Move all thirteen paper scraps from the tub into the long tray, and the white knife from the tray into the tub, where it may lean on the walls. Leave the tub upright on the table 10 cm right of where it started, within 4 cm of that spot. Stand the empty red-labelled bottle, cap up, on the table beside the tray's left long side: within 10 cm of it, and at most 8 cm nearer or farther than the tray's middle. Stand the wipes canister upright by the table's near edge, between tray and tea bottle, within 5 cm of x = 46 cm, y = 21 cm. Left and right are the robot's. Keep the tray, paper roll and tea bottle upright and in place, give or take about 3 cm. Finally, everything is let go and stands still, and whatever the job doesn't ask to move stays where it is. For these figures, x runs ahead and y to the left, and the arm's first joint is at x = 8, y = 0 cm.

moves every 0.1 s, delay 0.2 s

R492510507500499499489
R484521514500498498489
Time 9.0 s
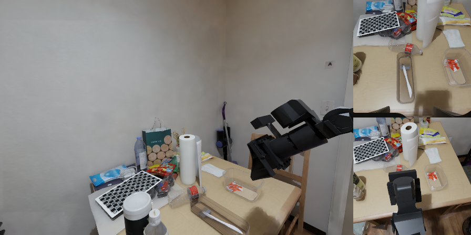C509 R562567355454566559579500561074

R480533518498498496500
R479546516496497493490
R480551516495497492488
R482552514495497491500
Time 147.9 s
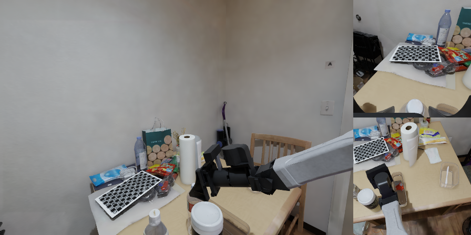C509 R511587367420534549552499585058

R501445503503501504500
R516439509502504503510
R531442515500506501510
R540453512498509499510
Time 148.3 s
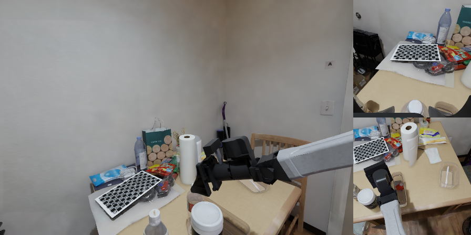C509 R513579365421538548552500585063

R544462511497511498500
R538471505497510497500
R536479500497511497500
R539484495496513496500
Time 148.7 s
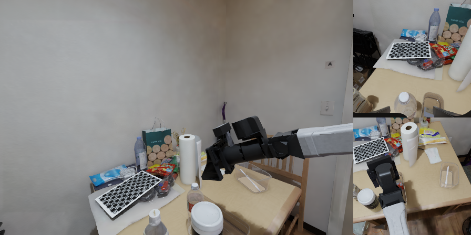C509 R526569365428547551558501581073

R538487493496514496500
R540489492496515496500
R540493492495515495500
R539497493495515494500
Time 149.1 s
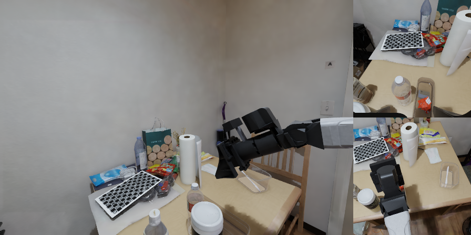C509 R537567360436555554565501576073

R528497499497512497500
R524496501498511498500
R523498499497511497500
R523498498497510497500
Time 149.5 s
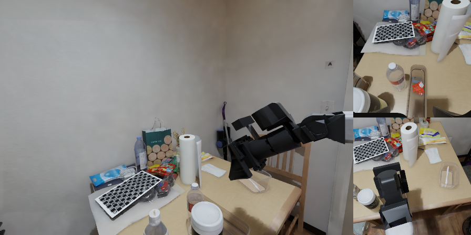C509 R546566357445561557572500569073

R519495500498509499500
R516494501499508500500
R515494502499508500500
R514494502499507499500
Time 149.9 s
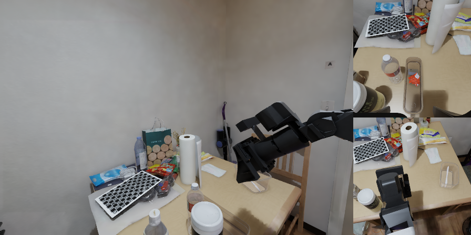C509 R551567354451566557576499565073

R514495502499507499500
R513493503500507500500
R512490504501507501500
R509491504501506501500
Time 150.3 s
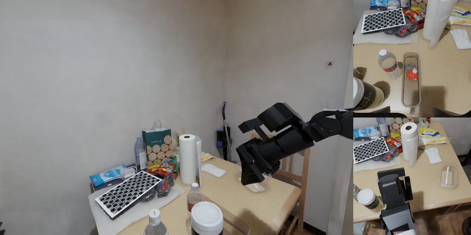C509 R554568353455569557578498563073

R507492505501505502500
R506492506501504502500
R505492505501504502500
R505493505500504501500
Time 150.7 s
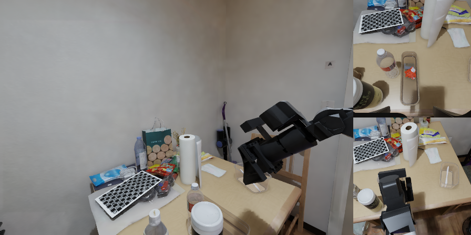C509 R555568352456568558579498562073

R504493505500504501500
R503493505501503502500
R502496504
R501499502
